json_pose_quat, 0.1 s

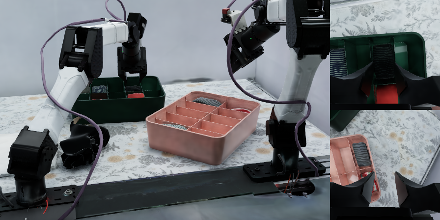R 340 -307 187, 72 30 -62, 50 -85 18, 44. L 558 -13 99, 72 -13 -68, -17 -99 2, 44. Camera -862 207 539, 91 -21 -36, -23 -97 0
{"right": {"position": [0.340, -0.307, 0.187], "rotation": [0.034, -0.858, -0.274, -0.434], "gripper": 0.044}, "left": {"position": [0.558, -0.013, 0.099], "rotation": [0.041, 0.914, -0.073, 0.396], "gripper": 0.044}}

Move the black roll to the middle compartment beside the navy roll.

{"right": {"rotation": [0.035, -0.858, -0.274, -0.434]}, "left": {"position": [0.553, -0.014, 0.071], "rotation": [0.029, 0.923, -0.082, 0.374]}}
